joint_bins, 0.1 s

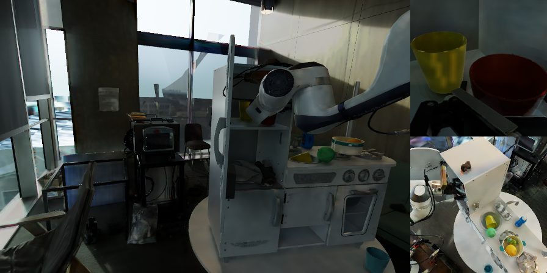R joints 13 -3 -12 -113 -91 141 -78, 704 -90 214, 74 -61 -28, -63 -78 1, 89. Camera 53 493 282, 88 -42 -21, -42 -91 3

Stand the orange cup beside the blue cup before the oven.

128 128 128 128 128 128 128 254
